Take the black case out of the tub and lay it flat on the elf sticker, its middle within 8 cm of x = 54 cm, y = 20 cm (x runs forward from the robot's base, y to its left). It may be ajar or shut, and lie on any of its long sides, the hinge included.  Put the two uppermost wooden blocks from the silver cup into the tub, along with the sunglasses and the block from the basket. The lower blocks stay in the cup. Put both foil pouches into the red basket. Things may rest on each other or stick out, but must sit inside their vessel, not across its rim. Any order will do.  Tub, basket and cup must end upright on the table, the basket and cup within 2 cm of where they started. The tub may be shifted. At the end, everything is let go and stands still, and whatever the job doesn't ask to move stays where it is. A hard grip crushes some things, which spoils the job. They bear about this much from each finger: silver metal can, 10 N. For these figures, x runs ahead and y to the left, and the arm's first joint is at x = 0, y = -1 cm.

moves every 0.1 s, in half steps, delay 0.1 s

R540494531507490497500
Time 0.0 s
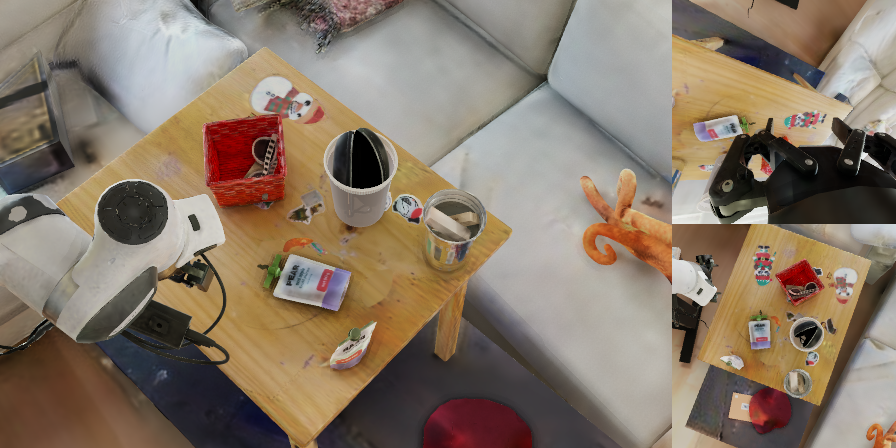C559 R434754384487595530408478531089e379685263

R578488560515480494500
R616484587522472490500
R635484605525468491500
R640484616526466491500
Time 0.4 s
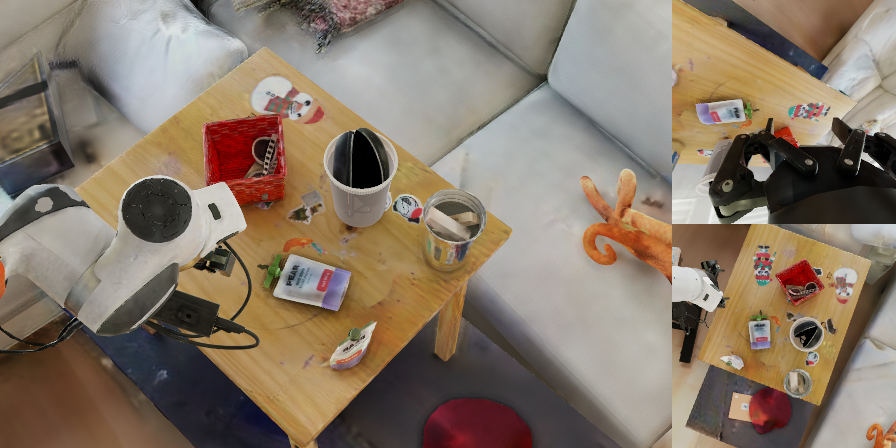C559 R444752390488593535405480522089e383683268

R642484621526464489500
R641480624527464486500
R641478624527466486500
R643478623526466484500
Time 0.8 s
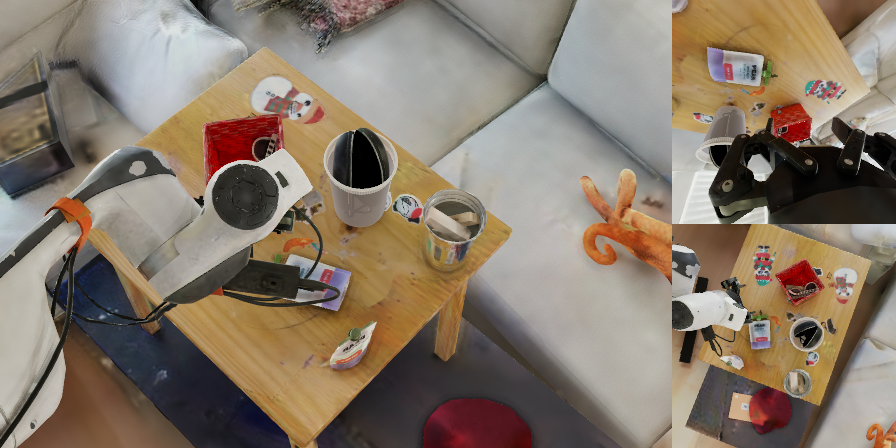C559 R464750404486588545402483503089e394681284

R645478622526466484500
R641478620523468483500
R641480618521468484500
R638482617518472486500
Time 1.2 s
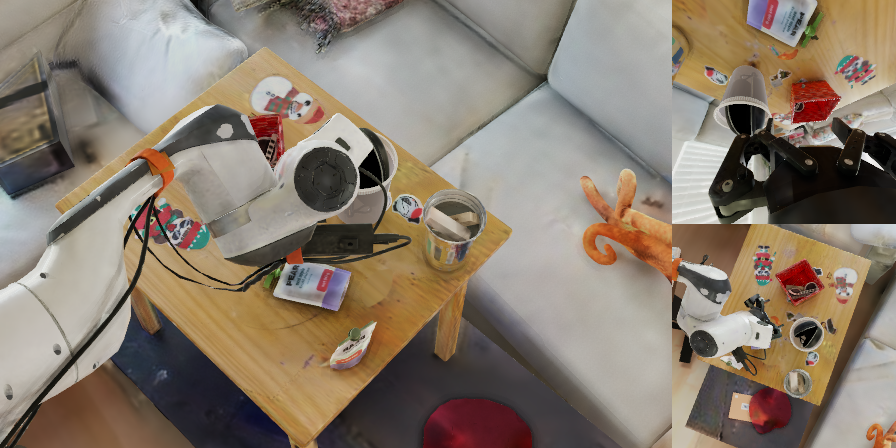C559 R483747420486582556401491488089e404685303

R637486615515474489500
R606516604511480491500
R575544596506484493500
R538542568503488497500
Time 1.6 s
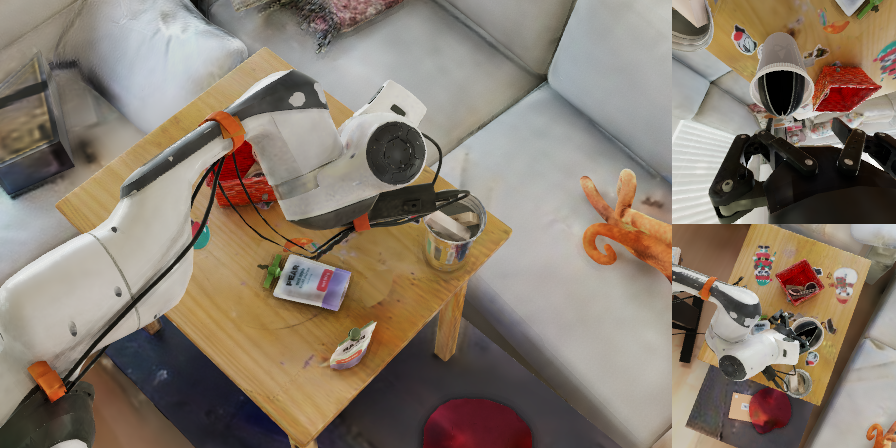C559 R501746434486578560402499478089e415694320

R515524546502490499500
R506500524504492500500
R501484508505494502500
R500482500505494502500
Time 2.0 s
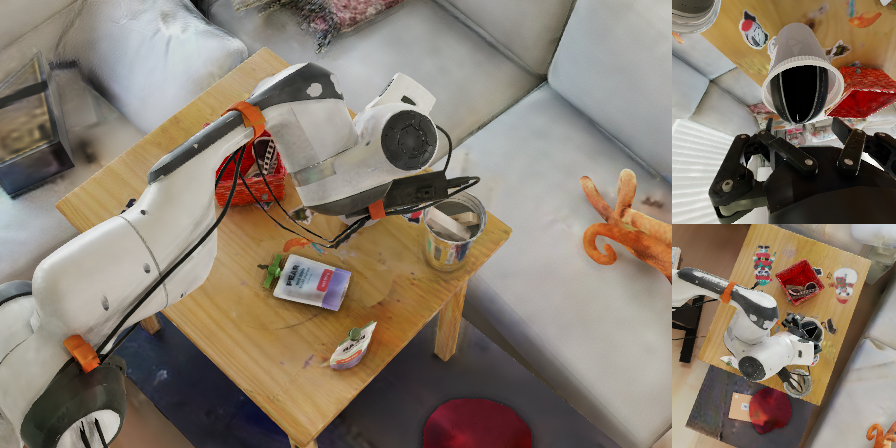C559 R505752441486579559403501476089e420700327

R497486499503494503500
R497492499503496503500
hold
R497504503
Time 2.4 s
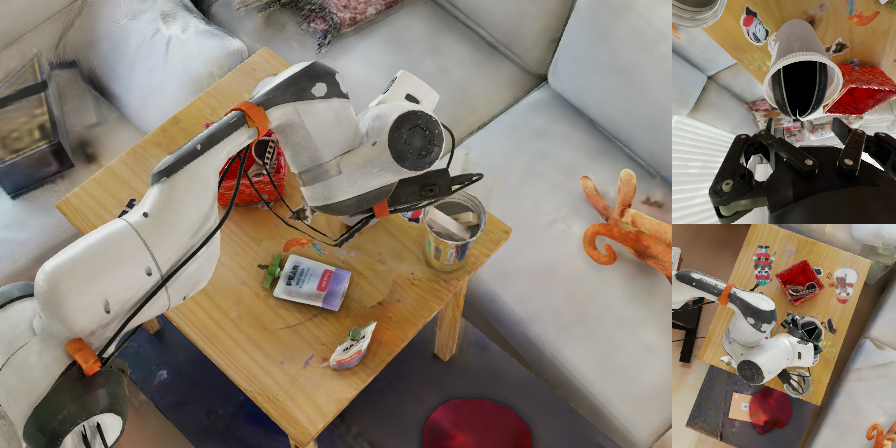C559 R505750441484578561403500474089e420700327

R497504503
R499504503
hold
hold
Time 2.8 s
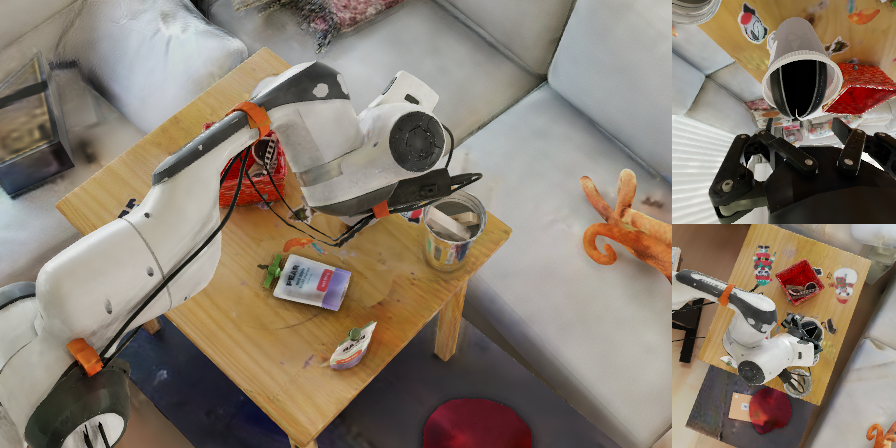C559 R504750441483578561404500474089e421700327

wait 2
R500516504
R500532509
R497546514
R496556517
R499542513
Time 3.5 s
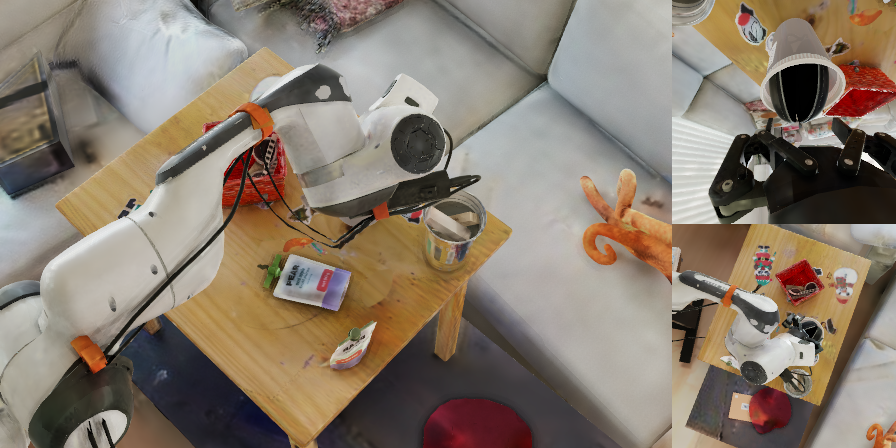C559 R504754442482578560404499473089e421701328

R501526508
R504508498501502497468
R504496489503502497468
R504494489503502497471
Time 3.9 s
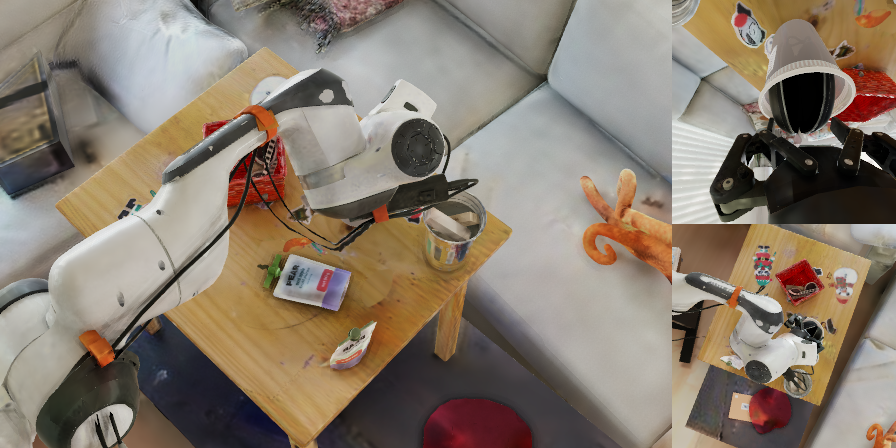C559 R504758444481578560404498472081e422703329

R500498491501502497481
R497502493501502497491
R495508493
R495510493499502498517
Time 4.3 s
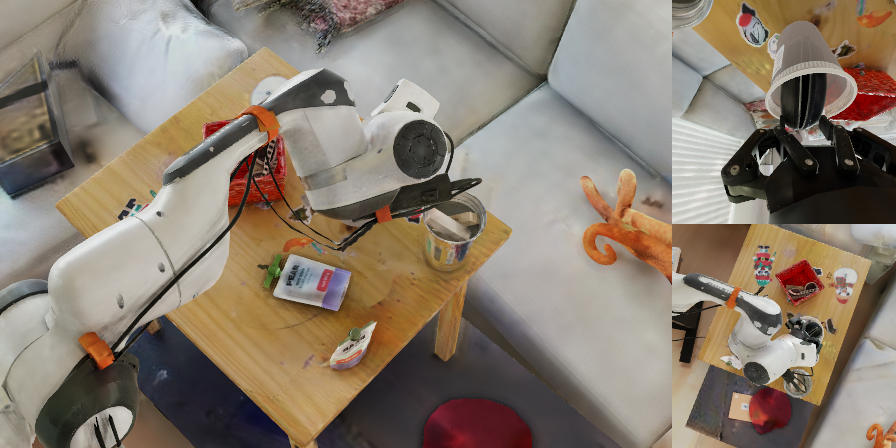C559 R505757443482577561404499473057e422702329

R495514493499502498517
R495520493499502498514
R495524493
R496524495
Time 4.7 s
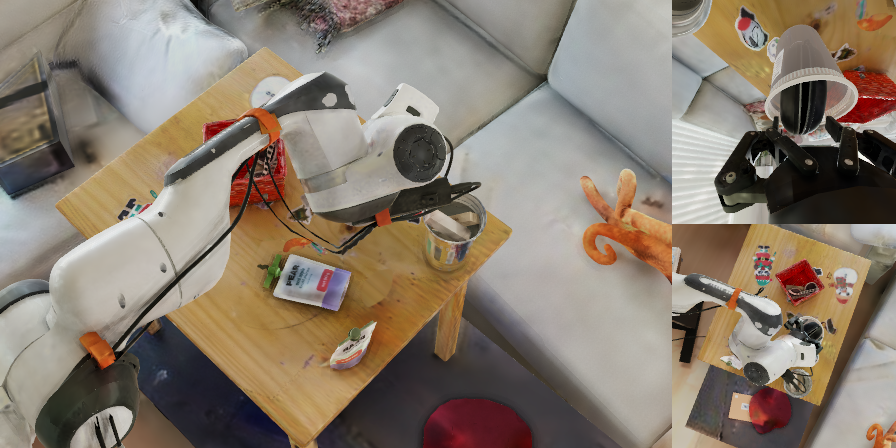C559 R505759443482578560404499473074e422702329

R496526495
R497516497
R497508497
hold
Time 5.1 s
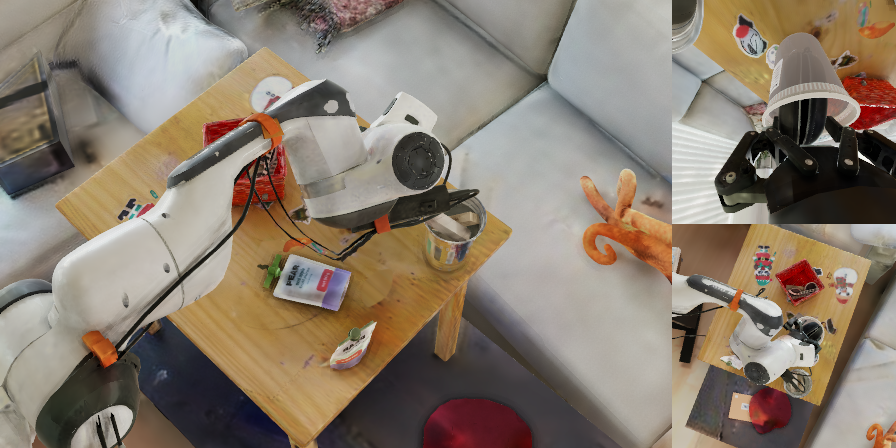C559 R505763442482578559404499473074e422702329

R498496501
R498494501
R496494502
R496494500502502499460
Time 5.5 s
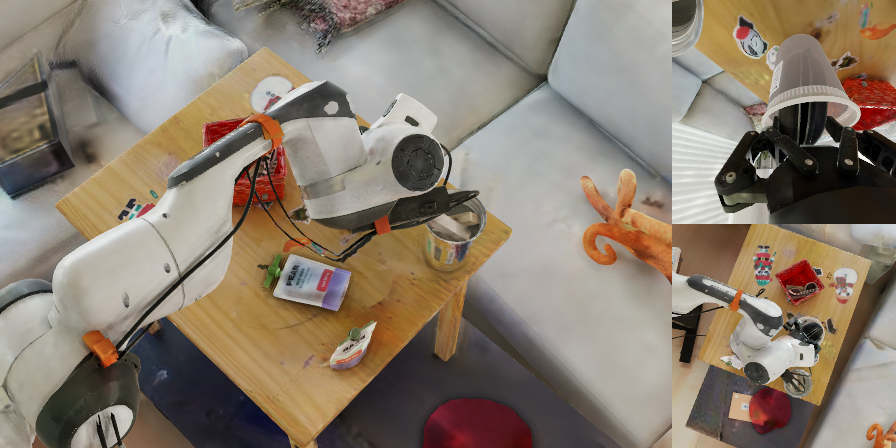C559 R505764442482578560404499473074e422702329

R495494498502502499460
R495494498502500499460
R495498498500500500460
R497500499500500500460
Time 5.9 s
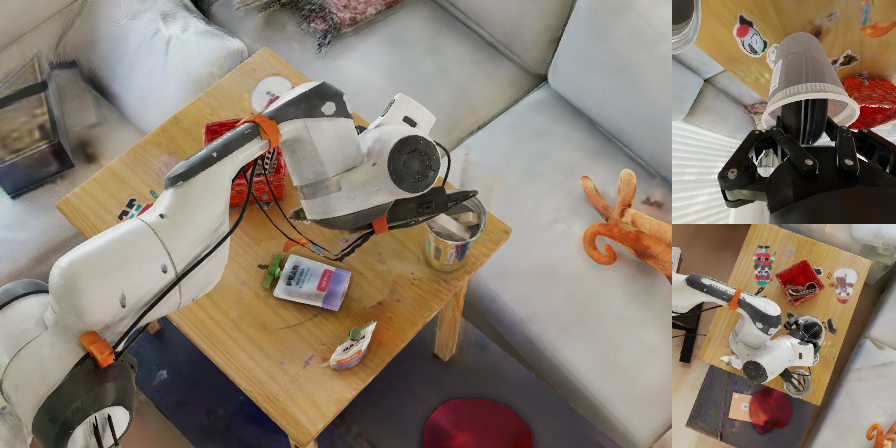C559 R504763442483578561404500473066e421702329

R500500500500500500460
hold
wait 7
R503448501502500499490
R503396501504500498490
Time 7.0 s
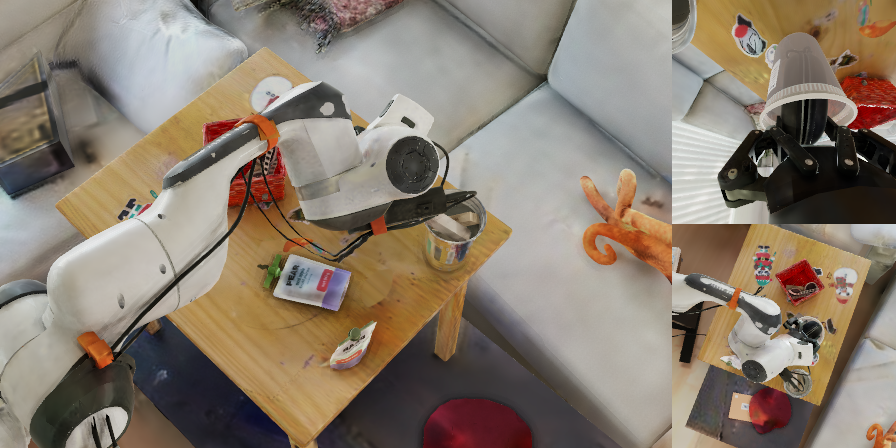C559 R504763442483578561404500473066e421701328

R502350499505500496490
R500324496
R500320489499500498490
R503328486
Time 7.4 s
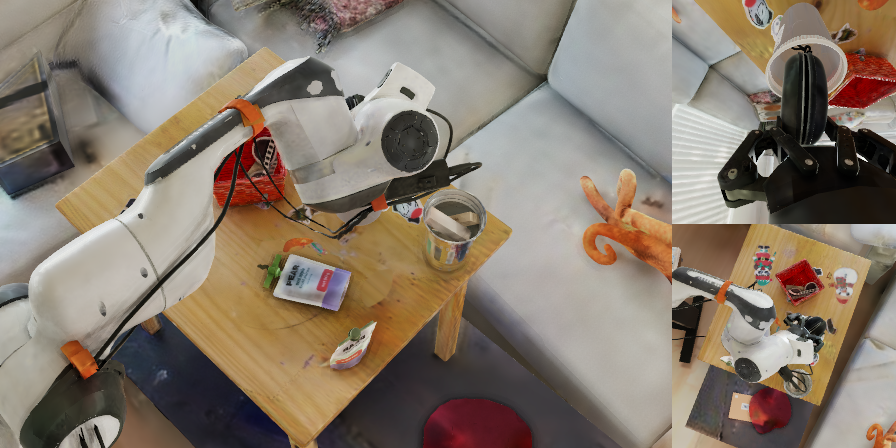C559 R504742444485574566404505473066e420699326

R483358486485502496490
R461384486472502490490
R418454488452502484490
R384510489437502480490
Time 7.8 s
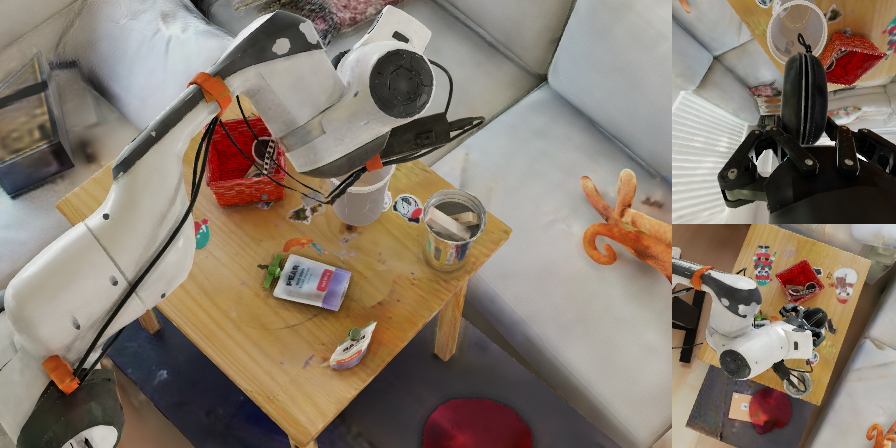C559 R500718442487576563404507472066e419698324

R365562491430504478490
R360588489429504476490
R369602479430506478490
R375608467431508477490
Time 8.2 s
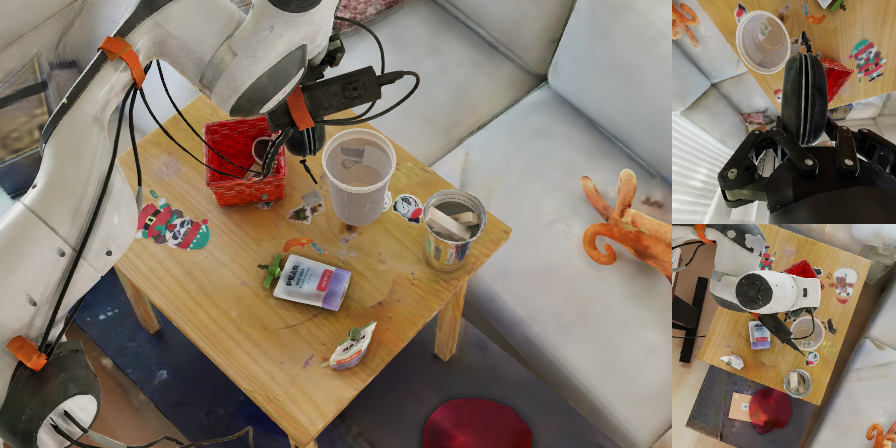C559 R478724444496593537406509467066e411697328

R380606460431508477490
R383602457433508477490
R385598461435508476490
R388598468434510474490
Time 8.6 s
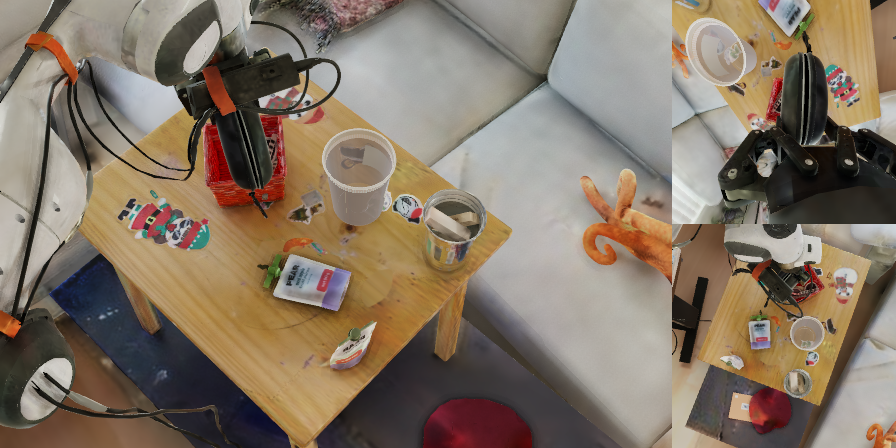C559 R456740441505600506408507462065e401697333

R389596474438510472490
R389594481442510471490
R390586487448508470490
R389580490452508471490
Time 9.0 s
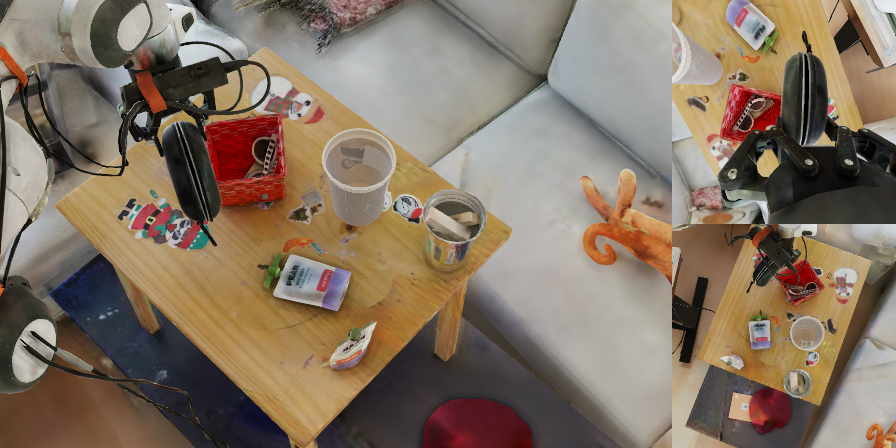C559 R435756438513596476409503460065e393702340

R405584491457508475490
R421590495460510478490
R462600497466510482490
R496608500469510485490
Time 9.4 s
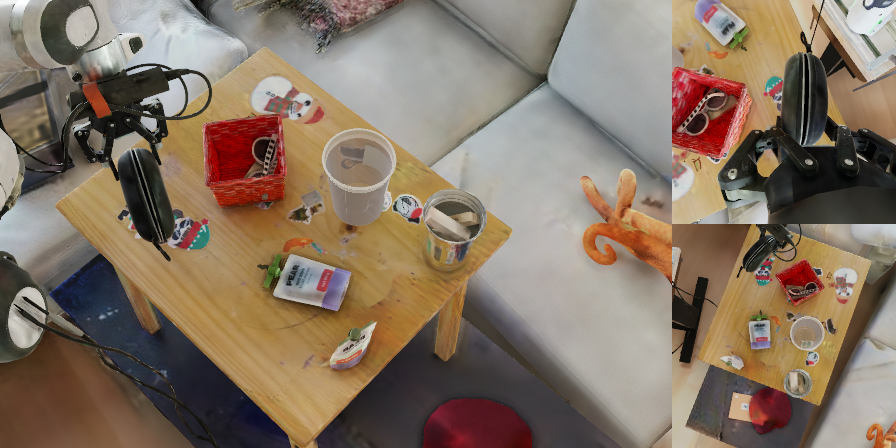C559 R416770436519588457409499458065e386711349

R515594500477508486490
R522576501484510487490
R520540500491508489490
R516510502496508491490
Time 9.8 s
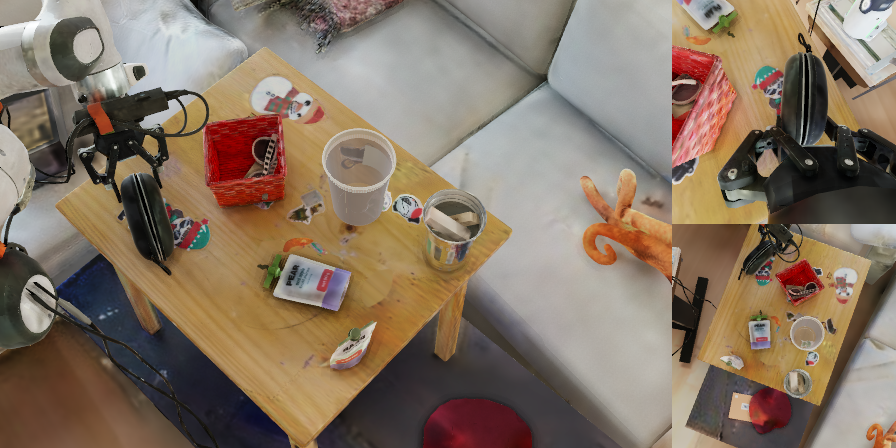C559 R414786436521582448409497458066e385720356

R516496502499508492490
R516496502499508492490
R515496500499508492490
R513496501499508492490
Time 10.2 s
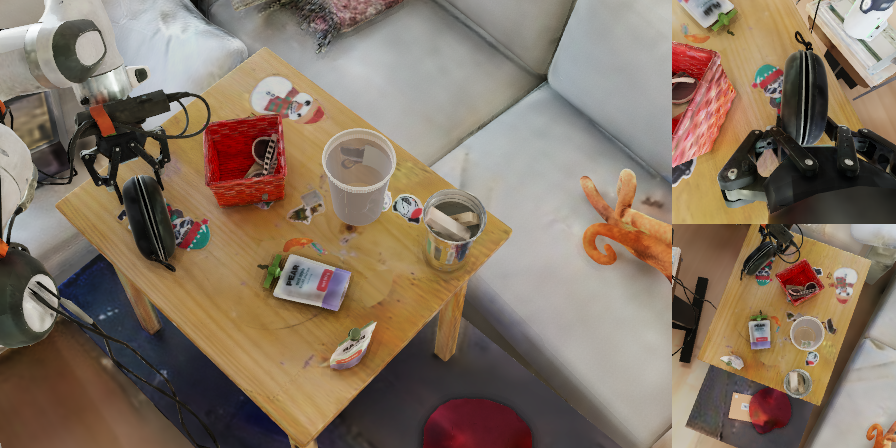C559 R415787436521582447409497458065e385721357

R513496501497508493518
R509498500497506493518
R505500502498502494518
R501500502498500496510
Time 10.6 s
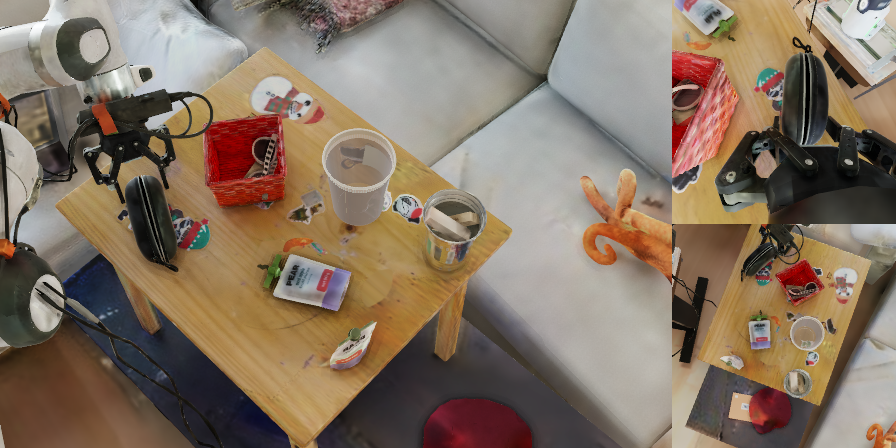C559 R417786436522581446408499462077e386723358

hold
hold
hold
hold
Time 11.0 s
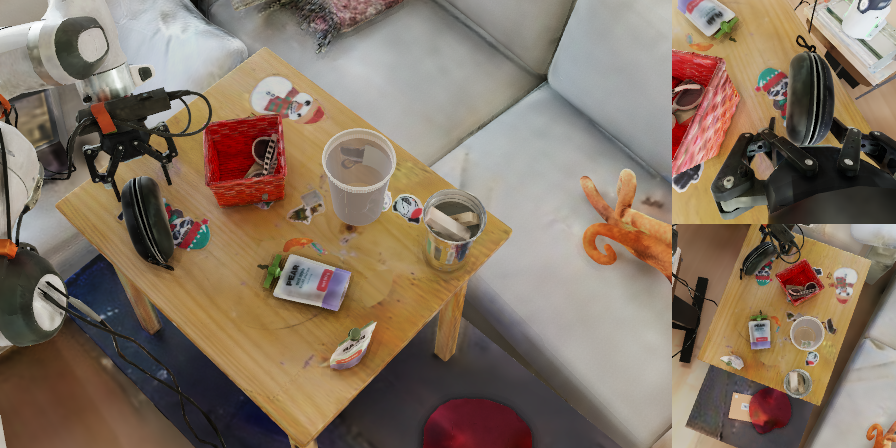C559 R416787436523581445408500462083e386724358

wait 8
R498452505512500497500
R496402515522502495500
R523370514534514483460
R552356510543526473460
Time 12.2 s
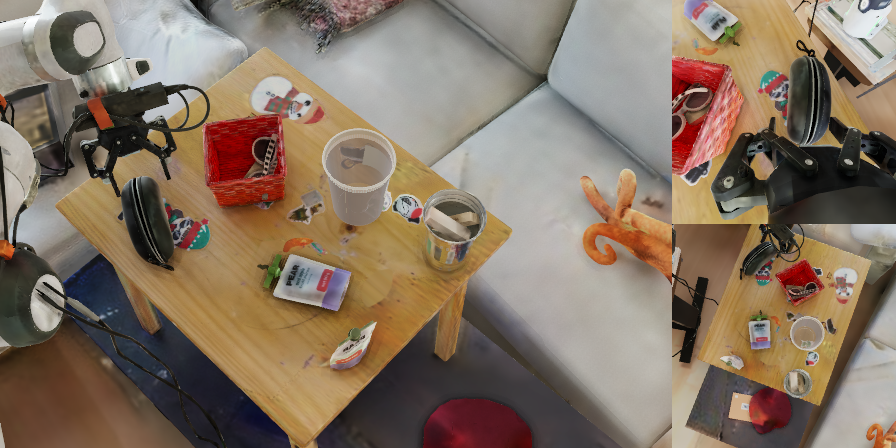C559 R417781437524582449407503462081e386722357

R598388495544544461460
R630428478543556453468
R648462469539564450478
R654480464539568450488
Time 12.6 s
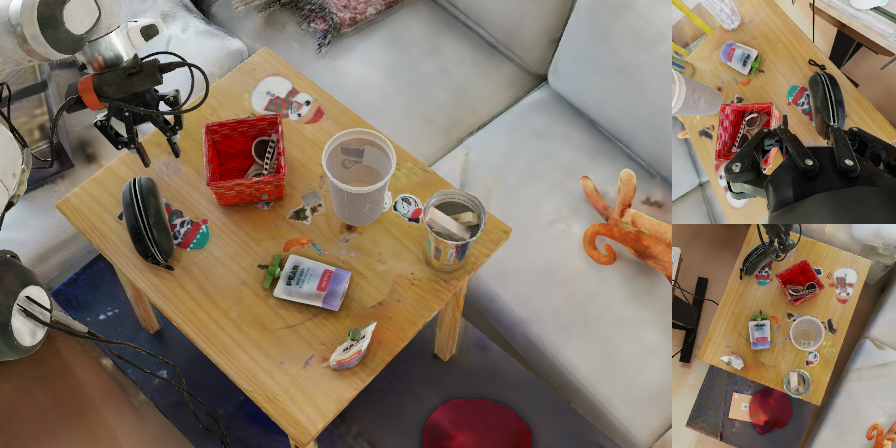C559 R431761437531586461405528486044e387711349

R650482463542568451500
R646476465545566452500
R644468466549564452500
R642464466552564454500
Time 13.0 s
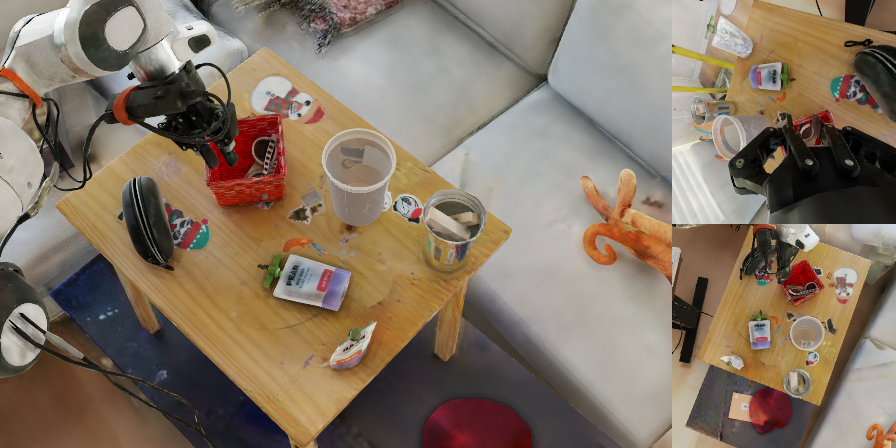C559 R456757432541584464418551526037e390705344

R641462467553562455500
R641462467553562455500
R644462470554562455500
R647462473554562455500
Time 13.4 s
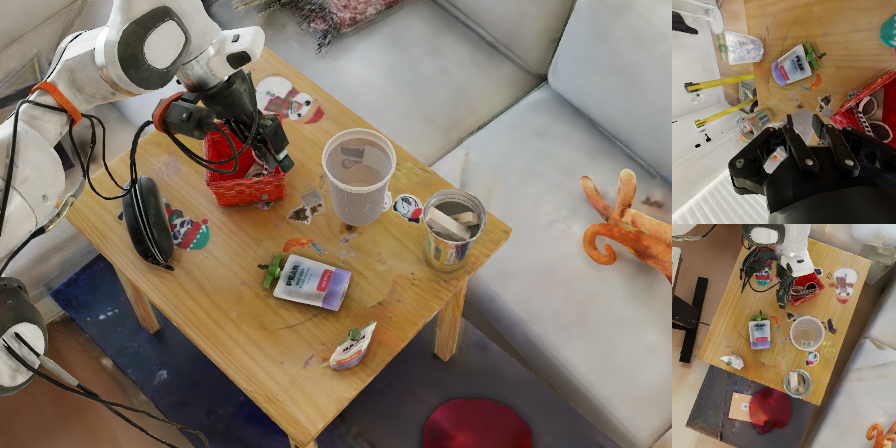C559 R479751426550581469446557562037e393701339

R650464474553560455500
R654464477551558456500
R657472480547550458500
R663478484542544460500
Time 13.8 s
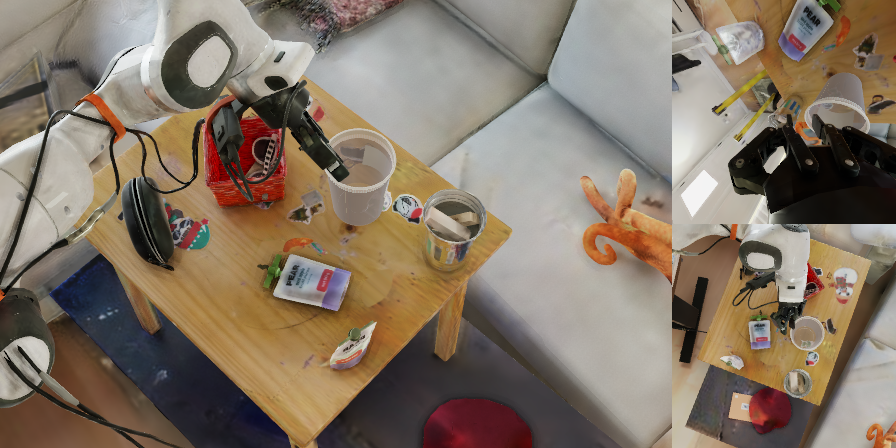C559 R501745420557577471482546587037e397700338

R663492488535536465500
R662502491530530469500
R628534494524520479500
R597562497518512486500
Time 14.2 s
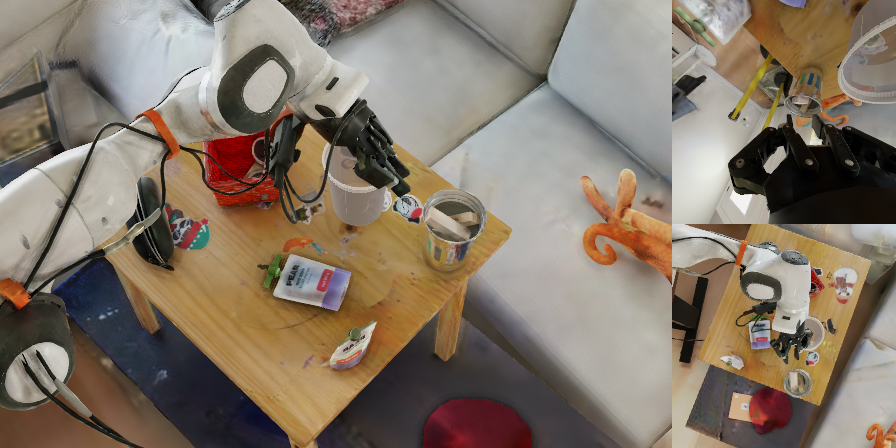C559 R524745413563572471506532595037e404703340

R555554511511504491500
R526534519508500494500
R508512523507498497500
R501500523507498497500
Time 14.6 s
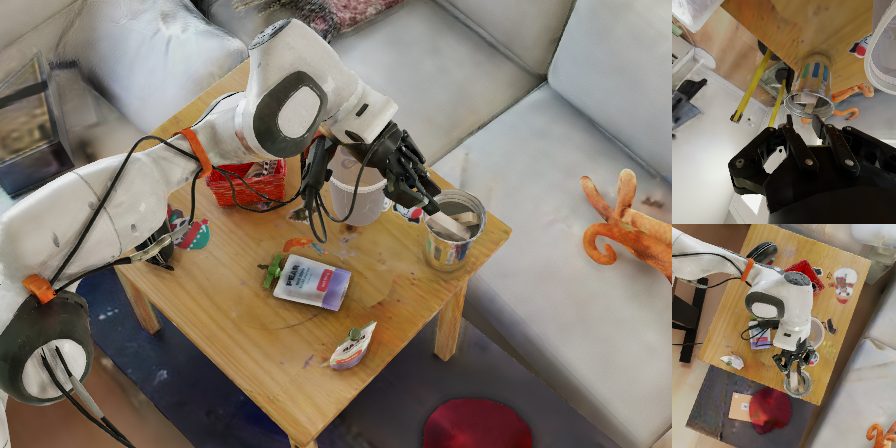C559 R533752411565570470512529595037e408707342

R502496521508496499500
R502496519508496499500
R500496515506498498500
R500498509
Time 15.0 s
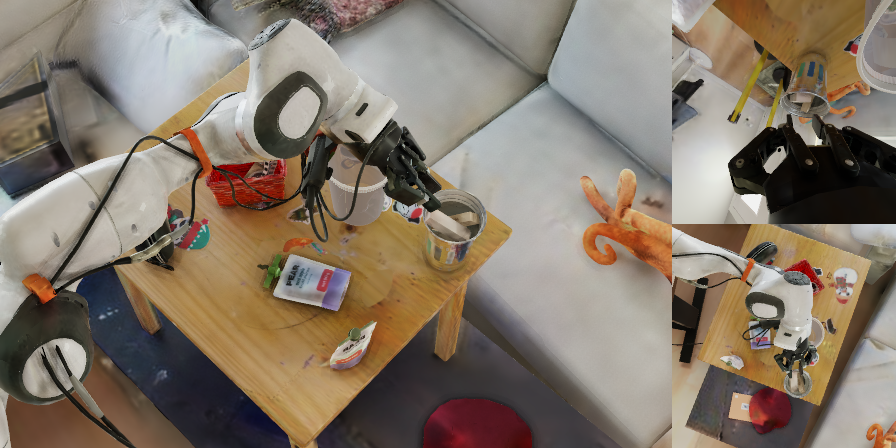C559 R534752412565571473512526596037e407707343

R498500505
R499504503
R502504499
R504504498
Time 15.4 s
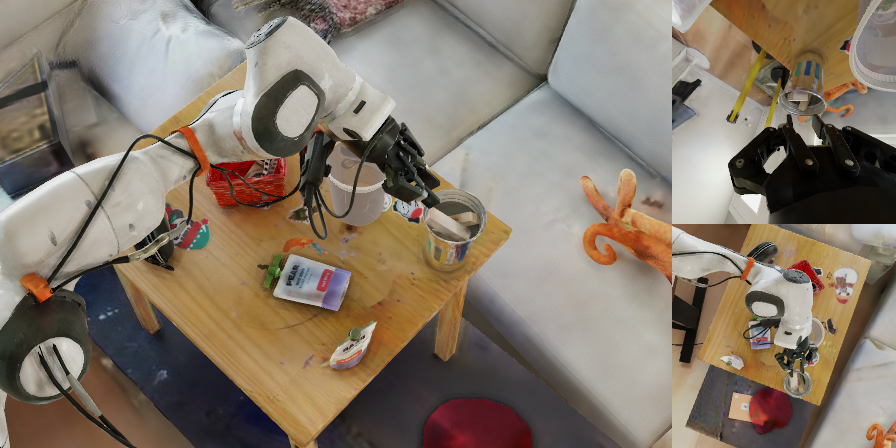C559 R533751413566571474511525596037e407707343

R502502499
hold
hold
hold
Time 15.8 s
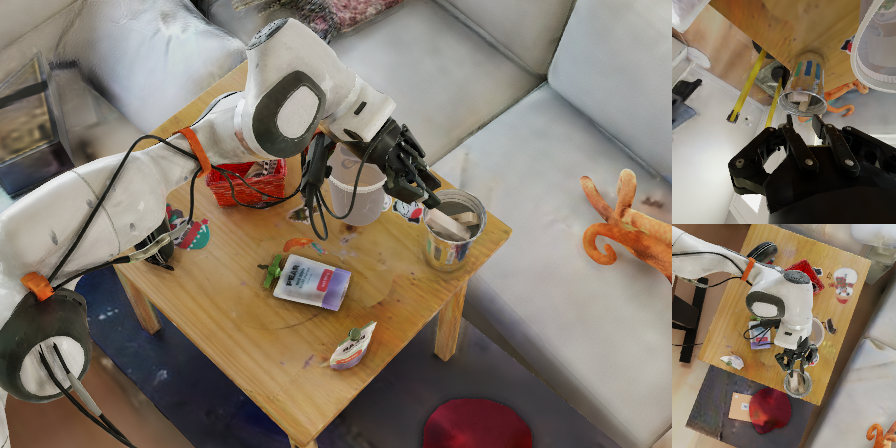C559 R534752413566570474512525596037e407708343

hold
R507516495
R513534490
R518548486
R522556482
R521552482
R520542485
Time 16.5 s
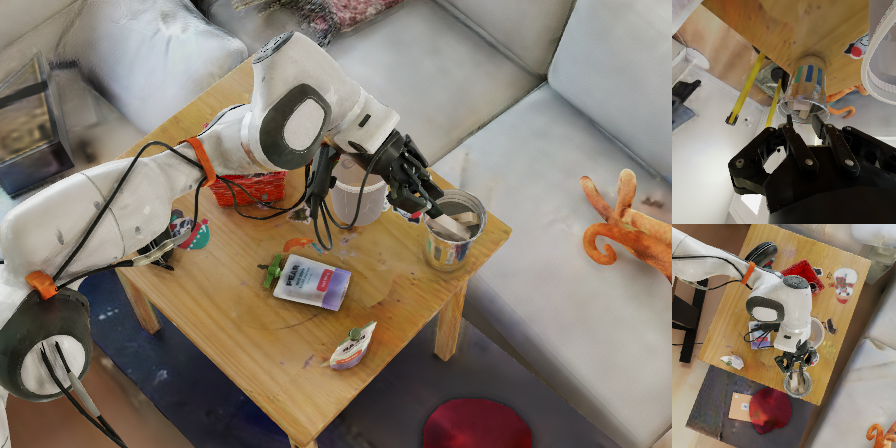C559 R535758412566570474512525596037e407708343

R513526490
R508512494
R505504496
R505500496
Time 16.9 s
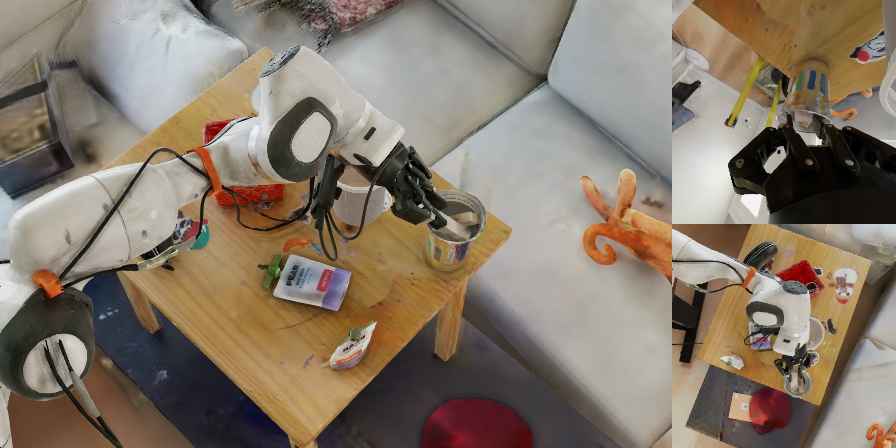C559 R537762411566570473512525596037e408709344

R505500496
R505500496
R503502497500498500464
R501502497499498503464
R499500498499498503468
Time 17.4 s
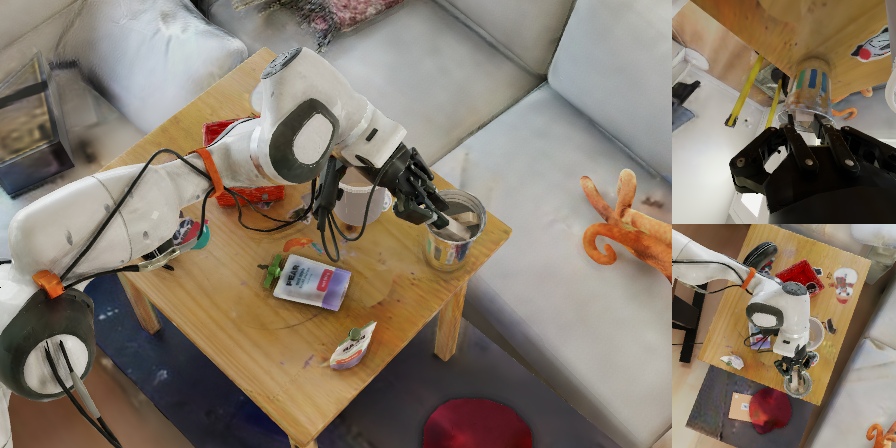C559 R538762410566570474512525596030e408709344

R498500501499498503475
R496500502499498503475
R496500502499498503475
hold
hold
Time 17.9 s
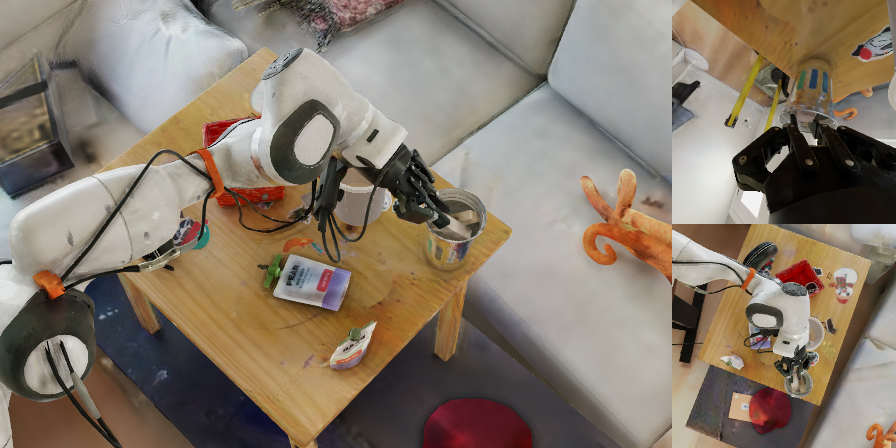C559 R538762410566570474512525596026e408709344

hold
hold
hold
hold
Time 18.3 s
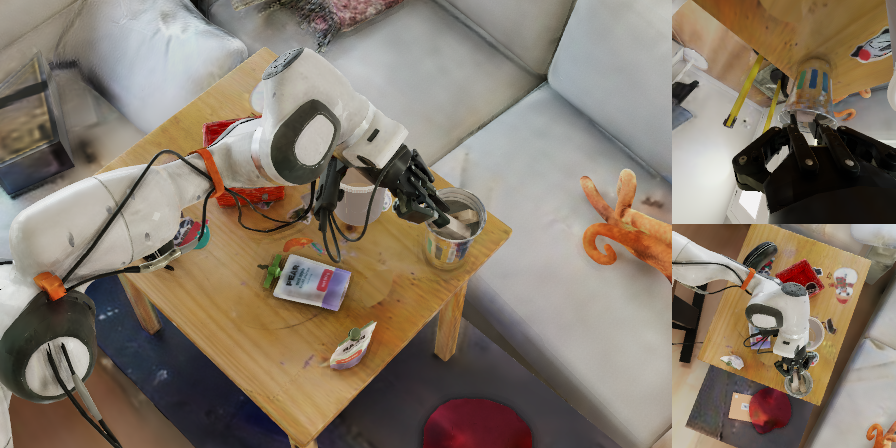C559 R538762410566571474511525596025e408708343

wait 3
R499448498
R499398498
R473378518506492515490
R449376538514482531490
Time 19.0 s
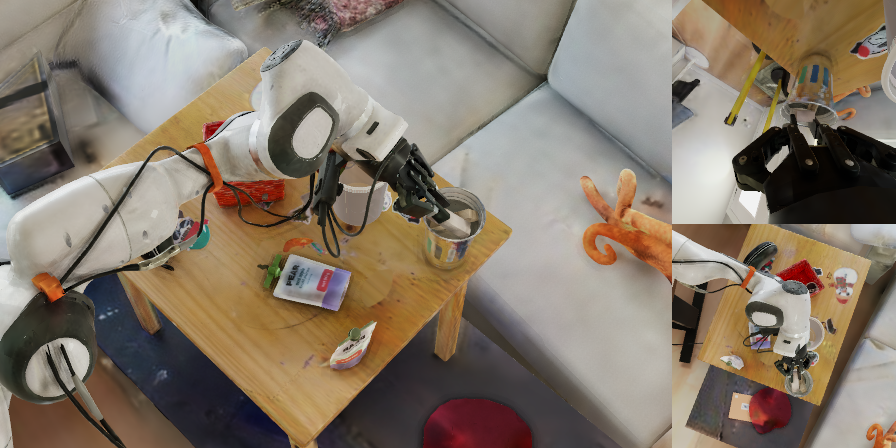C559 R537757411566571474510526596025e409707342

R422412560522468550490
R407440573527460558490
R400464581530456559490
R399478583531454561490
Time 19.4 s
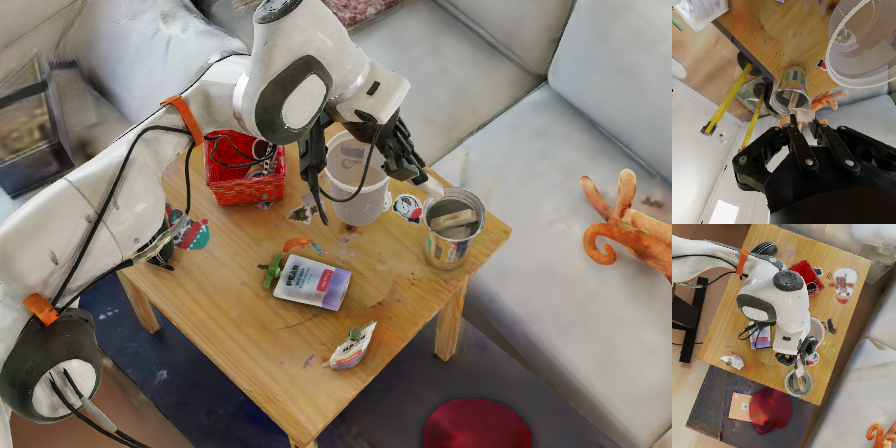C559 R525743419550586492490515598025e411704337

R397496588528456555490
R396508591526460550490
R432552569511474536490
R467592545499486527490
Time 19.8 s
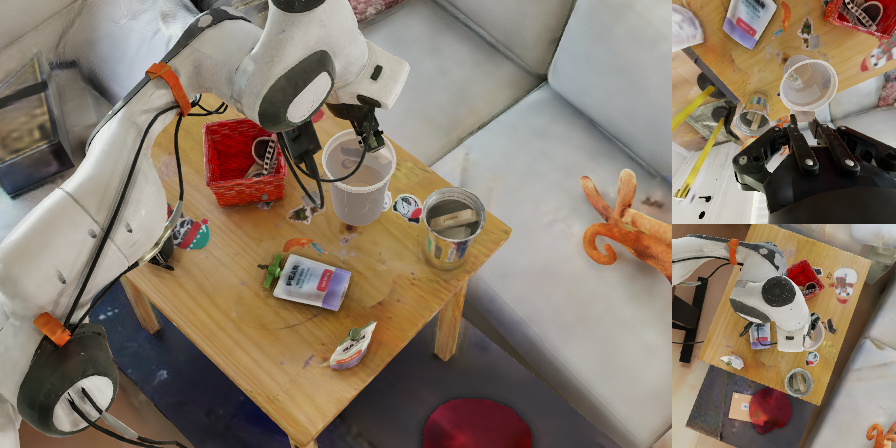C559 R509740432524596514466495594025e415703335

R499622527491496519490
R517638519487500515490
R522636515486502513490
R522626515488502512490
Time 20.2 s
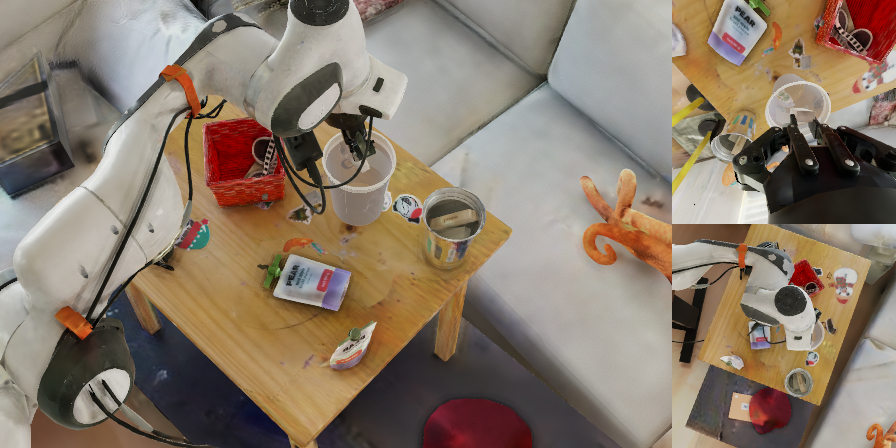C559 R505755435513599511462494592025e418707338

R518598512491502508490
R515576509495502504490
R512546508
R510526509
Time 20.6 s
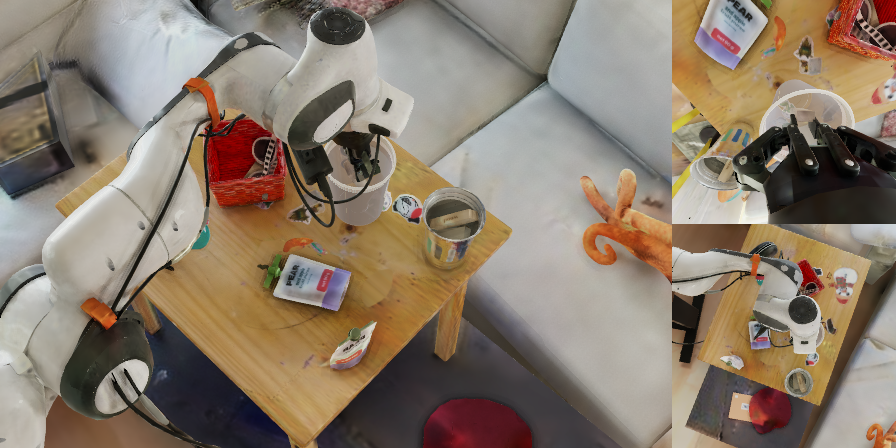C559 R506769436509599506462498593025e421713341

R512516508
R511514506
R511514506
R513514505
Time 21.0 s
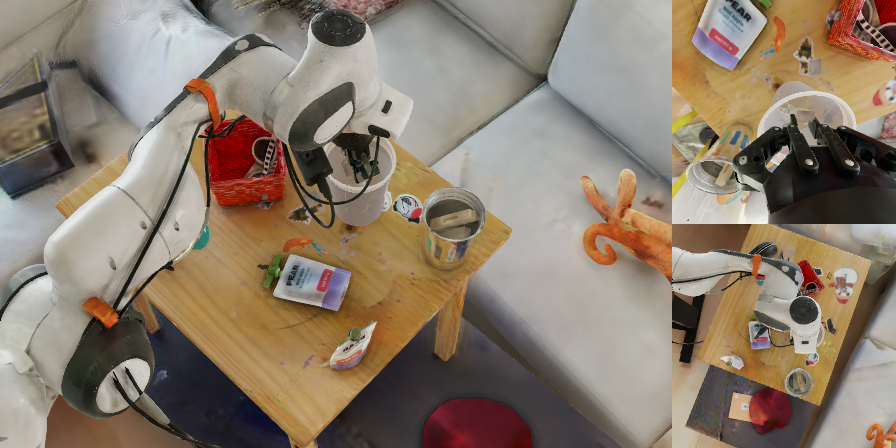C559 R505770436508599506462498593025e421713342

R515512504502504499514
R512510503499502498507
R508504503499502498507
R503498503
